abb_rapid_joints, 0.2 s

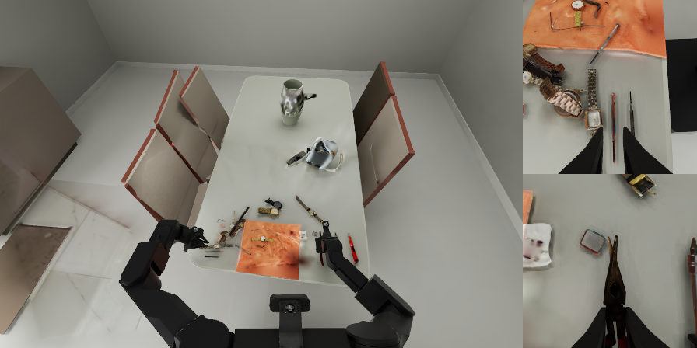R joints -26 31 45 -95 -38 -39 65, 473 -210 38, 48 2 -88, 4 -100 0, 16. L joints 61 -48 -73 51 -12 -73 47, 455 340 83, -1 -73 -68, -100 3 -1, 16. Camera -53 43 1200, 64 3 -77, 1 -100 -3
T_ROB_R: MoveAbsJ [-26.4,31.1,45.2,-95.3,-37.6,-38.8,65.5], vmax, fine, tool0;
T_ROB_R: g_MoveTo 15.6;
T_ROB_L: MoveAbsJ [60.7,-48.4,-73.1,51.4,-11.9,-73.2,47.3], vmax, fine, tool0;
T_ROB_L: g_MoveTo 16.1;

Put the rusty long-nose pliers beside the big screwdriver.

T_ROB_R: MoveAbsJ [-25.9,29.9,45.5,-93.0,-37.7,-38.6,64.1], vmax, fine, tool0;
T_ROB_R: g_MoveTo 0.0;
T_ROB_L: g_MoveTo 16.7;
